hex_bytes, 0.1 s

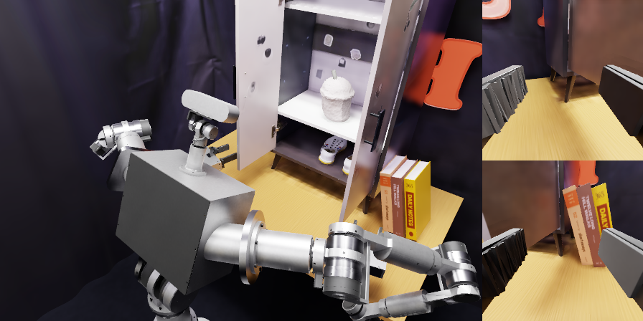R 423 867 861, 40 -6 92, 92 2 -39, 72. L -47 867 1338, 87 -8 49, 49 0 -87, 72. Base. Camera 1033, 0 56 83, 100 0 0

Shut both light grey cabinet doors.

80581088685181983C000800800800800800800001800800800
